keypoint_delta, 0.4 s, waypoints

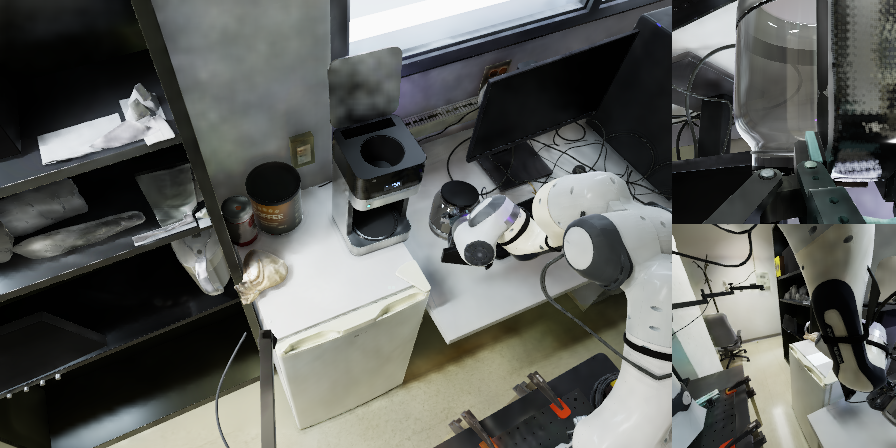R 373 1168 880, 11 60 79, -99 1 13, 31. Camera 1267, 0 81 58, 100 0 0

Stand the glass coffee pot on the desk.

R495559483474498505534497498
